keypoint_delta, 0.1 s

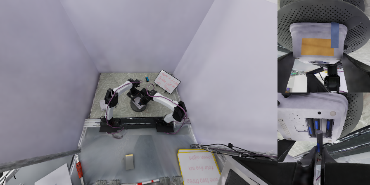R 49 829 339, -23 96 15, 65 26 -72, 9. L 2 851 407, 14 98 -16, 74 1 67, 84. Camera 972, 3 87 50, 100 -3 0

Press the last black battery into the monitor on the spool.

R497508503511505488500499501 L499527503447505469509496525
